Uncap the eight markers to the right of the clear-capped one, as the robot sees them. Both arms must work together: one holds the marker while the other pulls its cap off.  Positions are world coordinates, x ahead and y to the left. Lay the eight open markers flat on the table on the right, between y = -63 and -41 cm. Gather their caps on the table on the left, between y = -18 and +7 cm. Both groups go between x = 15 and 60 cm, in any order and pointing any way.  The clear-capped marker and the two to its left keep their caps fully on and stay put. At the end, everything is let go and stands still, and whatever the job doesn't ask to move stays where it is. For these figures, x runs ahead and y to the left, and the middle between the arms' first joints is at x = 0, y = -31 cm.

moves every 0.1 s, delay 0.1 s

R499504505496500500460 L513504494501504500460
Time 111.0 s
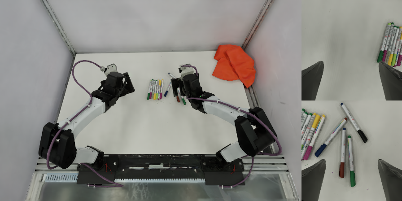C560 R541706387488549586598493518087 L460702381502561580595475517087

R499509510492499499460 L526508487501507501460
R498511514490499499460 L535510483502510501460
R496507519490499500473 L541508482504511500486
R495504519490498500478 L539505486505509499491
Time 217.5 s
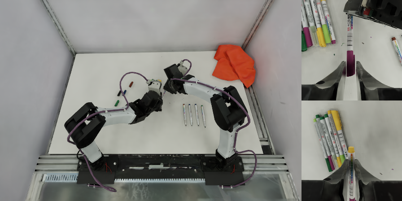C560 R520722391488579561584540464009 L509720369542554573591479464013

R512488517510509495491 L489505476495504504490
R518484524514513492491 L485505468493505504490
R523482530517516490491 L481505462492505505490
R528479536520519489491 L481506458491506505490
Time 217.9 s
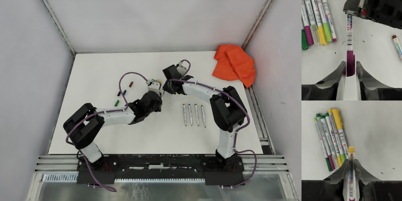C560 R519721391489578561585539465009 L508719367542554573591479463013

R545479543517515487491 L470507464493506507490
R562479551514511484491 L460506470494505507490
R561481548512509485491 L464507474495505507490
R546489529504500487491 L464504487498501506490
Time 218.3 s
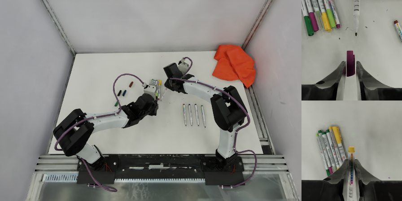C560 R528718399500573569584537461010 L502718361544558569589480460013

R531499510498492488491 L461506498500500506490
R529504503495486489491 L453508503500499507490
R536507502492485490491 L450507508502499507490
R542510500491485490491 L452506510503500506490
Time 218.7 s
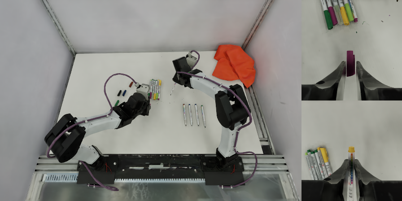C560 R539716404506572570589528464010 L491718363540559570591484461013

R539511497490483490491 L455507510503501506490
R533511494490482490491 L458506511503502505490
R532513493489481490491 L460504513505502504490
R532515493489481491491 L461505513506502504490
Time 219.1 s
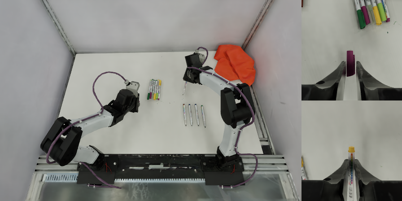C560 R553718406506577564594517471009 L476721369534561572593491464013

R533516494489482491491 L463505513506503504490
R530520494490482492491 L467509513506503503490
R523522494490483492491 L473511511505503503490
R517521494491484494491 L479517507504503503490
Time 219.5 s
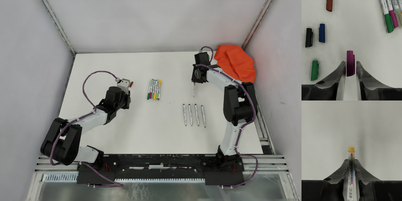C560 R565722405505582558598507482009 L463722375530558576594496466013

R512519495492486495491 L484518504502503503490
R509514496494488496491 L488514502503503502490
R506511498497491498491 L492512500502502501490
R504510499498494499491 L495512498
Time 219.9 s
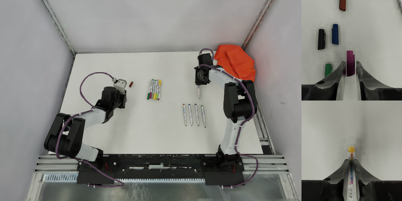C560 R570728404504585552600500492009 L457726378529557577594499465013

R502511499499496500491 L497513496
R502513499499497501491 L496514495
R502514499499497501491 L496514494
R503515498499497501491 L496514494
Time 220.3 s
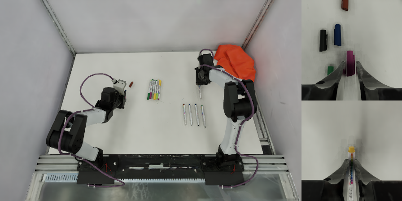C560 R571729404504585552600499494009 L456729380530557577593500464013

R502516496498498501491 L497512494
R501515494498498501491 L498509494
R500514493498498501491 L498507493
R499513492497498501491 L499505493
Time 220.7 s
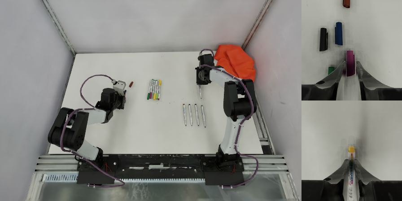C560 R572730406504585553600499494009 L456731380530556577593500464013

R499512492497498501491 L499506492
R499512492497498501491 L499507491
R499512492497498501491 L499507491
R499511493497498501491 L499506492
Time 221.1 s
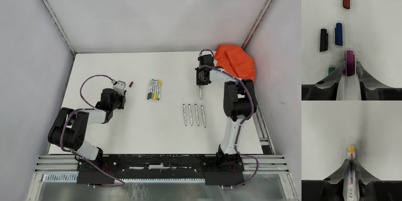C560 R572731405504585553600499495009 L456731380530556577593500464013

R500507495 L500502496
R500503498
L500498501
hold
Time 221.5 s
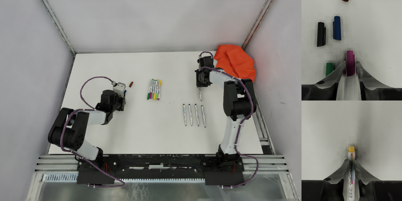C560 R572734403502586550600500496009 L455733378530557576593500463013

hold
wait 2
R500498500501500500514 L500499500500500499514
R500498500501500500513 L500499500501500499511
R500499500501500500512 L500499500501500500509
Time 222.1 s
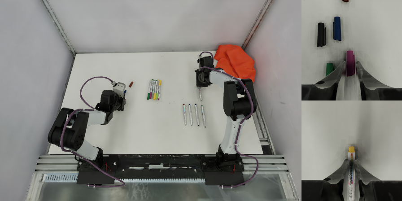C560 R572734403502586550600500496015 L455733378530557576593500463018

R500497501
R500496502 L501498501
R500497501 L501498501
R500497501
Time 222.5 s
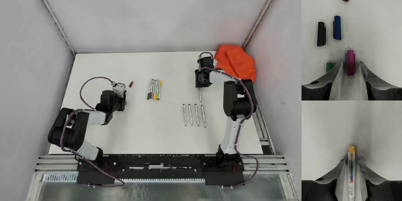C560 R572734403502586551600500496021 L455733378531557577593500463023

R500473501 L500475501
R500450501 L499451501
R486447499504501500500 L503448504496497497500
R471447502509501500500 L509455509492494494500
R464462498510502500500 L510483504485493494500
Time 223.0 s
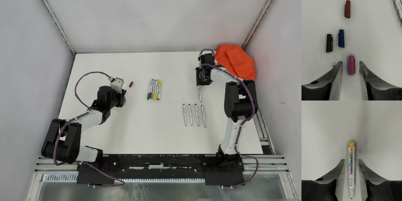C560 R571727403502586551600500497021 L456718380531551580593499464023

R455480495508503500500 L512505496479492494512
R456492494508505499500 L516509496478492493512
R461497495509507499500 L517505500480491493509
R461495497511507499500 L518499504482490492500
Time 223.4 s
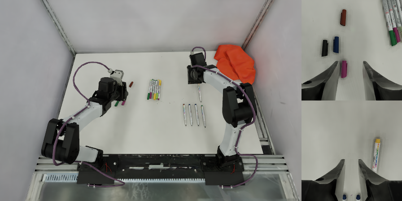C560 R556721402500582557600500500021 L460713382531558575595488470034

R460491501513508500500 L519498505483490492500
R462489503514508500500 L519499504483490492500
R461490503515509500500 L519500504483490492500
R461494502514509500500 L519501504482490492500
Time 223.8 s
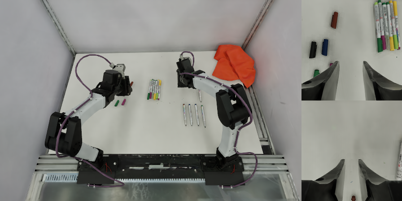C560 R542722400501577564600500499021 L466710385531564570595477479034

R463497502513509500500 L519500504483490493500
R462503501513509500500 L520500505483490493500
R464509502512509499500 L521501503483490493500
R466513502511509499500 L519502503484491493500
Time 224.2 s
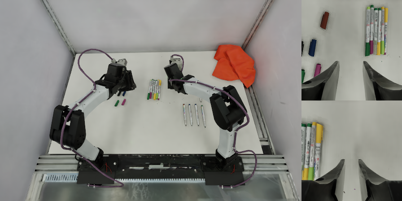C560 R529719399501569573600501498021 L471707388532570564594467490034

R477510503508508499500 L514504500486493495500
R482507505508508499500 L513506499487494496500
R486504507509508500500 L512506499489495497500
R485504508509507500500 L513505500490495497500
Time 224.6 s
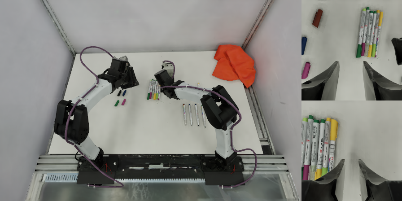C560 R521724397504565576600499495021 L475706390531574560592461500034

R483504506508506500500 L513505499491496497500
R485504505507506500500 L511504499491497497500
R488502506507506500500 L510504499492498498500
R489500507507506501500 L510504499493498498500
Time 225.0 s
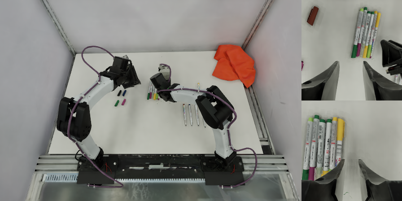C560 R517727397505562578600499494021 L477706391531576558591458506034

R489499508507505501500 L510504499493498498500
R488499507506505501500 L511505498493499498500
R489500507506505501500 L510504499494499499500
R491499506505505501500 L509504498494500499500
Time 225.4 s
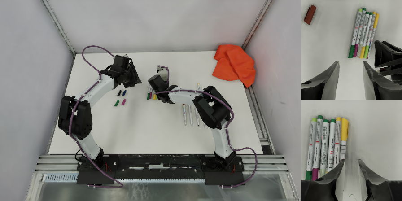C560 R514728397506560580600499493021 L478706392532576556590456509034

R494496507505504501500 L507504497495500500500
R495494507504504501500 L507504497495500500500
R496494507504504501500 L506505497496501500500
R496495507504504500500 L506504497496501500500
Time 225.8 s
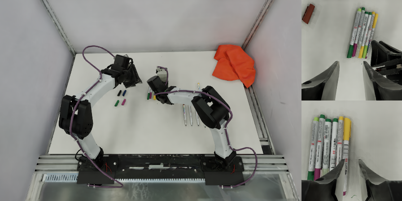C560 R513728397506559581600499493021 L479706392532577555589456510034

R496496505503504500500 L505504497497501501500
R497499503502502500500 L503503497
L501501498
hold
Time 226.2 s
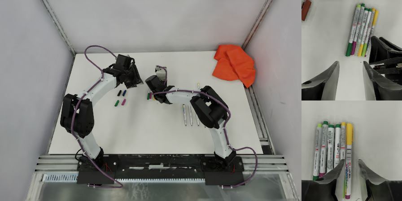C560 R512727398508556582599500490021 L480707391532579553589457511034

hold
L499500502
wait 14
R500507495499502500500
R500512492499503500500
R501512492499503500500
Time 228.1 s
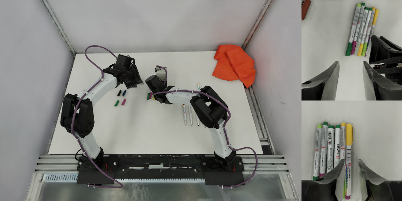C560 R512727399509556583599500489021 L481707391532579552589457511034

R501513489
R502512488
R502510489
R504508490
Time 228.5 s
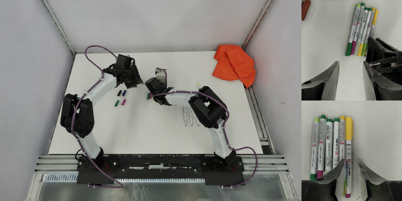C560 R512730396509557582599500489021 L481707391532579553589457511034

R505506490
R506505490
R507505490
R505501492
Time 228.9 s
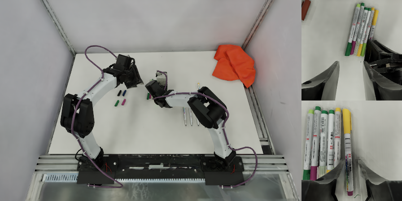C560 R513733394510557581599500488021 L481707391532579553589457511034

R504500493
R504500493
R505500493
R504500493
